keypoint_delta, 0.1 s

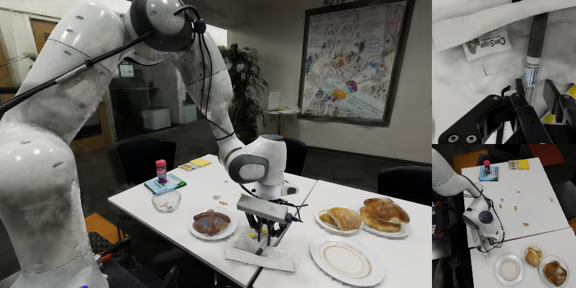R 145 508 579, -2 100 -3, -84 0 55, 30. Camera 534, -1 29 96, 100 3 0

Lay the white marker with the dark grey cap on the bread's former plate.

R501508500501500509510500505
